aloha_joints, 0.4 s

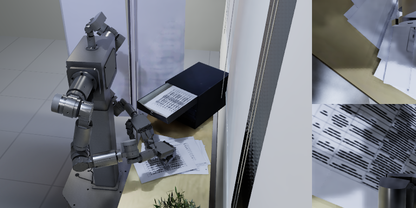R joints -105 93 -112 107 48 -39 120, 367 -177 45, -24 7 -97, -91 -36 20, 96, tips -59 -42 149, -89 -150 147, -68 -173 144, -6 -90 64. L joints -54 -111 -80 80 -96 -46 -30, 246 -14 26, -10 -5 -99, 88 -46 -7, 95, tips -60 62 142, -80 167 130, -60 197 128, -11 105 32. Camera 491 -1561 1374, -8 82 -56, 99 10 0
[-0.943, -1.931, -1.392, 1.397, -1.671, -0.800, -0.522, 0.74, -0.060, 0.062, 0.142, -0.080, 0.167, 0.130, -0.060, 0.197, 0.128, -0.011, 0.105, 0.032, -1.828, 1.623, -1.957, 1.860, 0.830, -0.677, 2.100, 0.77, -0.059, -0.042, 0.149, -0.089, -0.150, 0.147, -0.068, -0.173, 0.144, -0.006, -0.090, 0.064]

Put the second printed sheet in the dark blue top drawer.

[-0.943, -1.931, -1.392, 1.397, -1.671, -0.800, -0.522, 0.74, -0.060, 0.062, 0.142, -0.080, 0.167, 0.130, -0.060, 0.197, 0.128, -0.011, 0.105, 0.032, -1.855, 1.627, -1.960, 1.896, 0.786, -0.693, 2.125, 0.78, -0.059, -0.042, 0.149, -0.089, -0.150, 0.147, -0.067, -0.173, 0.144, -0.006, -0.090, 0.064]
